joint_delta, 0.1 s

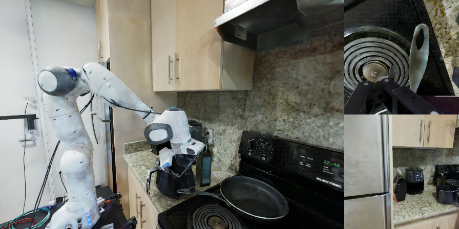R joints -12 -12 -32 -142 -5 145 -11, 371 -346 164, 18 -10 -98, 53 85 1, 80. Camera -43 -743 558, 61 78 -14, 79 -62 0

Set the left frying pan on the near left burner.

R512546487506536536465492
